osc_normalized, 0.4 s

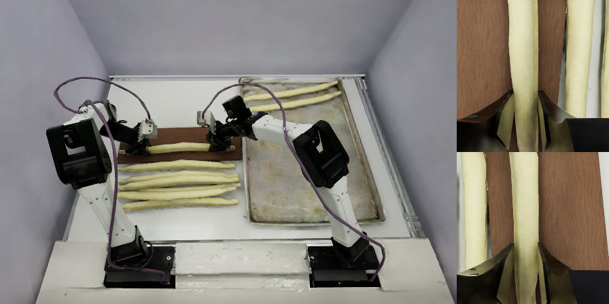R 387 102 42, 3 80 -60, 100 -4 0, 27. L 375 327 39, 8 -68 -73, -99 -11 -1, 27. Camera -109 45 859, 50 -1 -87, -1 -100 1

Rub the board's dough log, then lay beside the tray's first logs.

[-0.002, 0.005, -0.003, -0.002, 0.003, 0.000, 0.72, 0.002, -0.001, 0.000, -0.003, 0.004, -0.002, 0.71]
